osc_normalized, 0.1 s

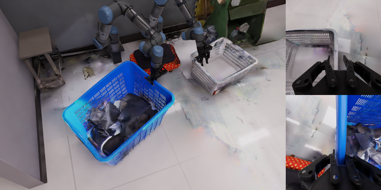R 679 -85 352, 12 -13 -98, 36 -92 16, 26. L 617 428 308, 51 13 -85, 20 -98 -3, 49. Camera 1612 -508 1650, -54 19 -82, 35 94 -1

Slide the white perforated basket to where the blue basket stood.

[-0.010, -0.009, 0.000, -0.003, 0.001, 0.010, 1.00, 0.000, 0.000, 0.000, 0.000, 0.000, 0.000, -0.13]
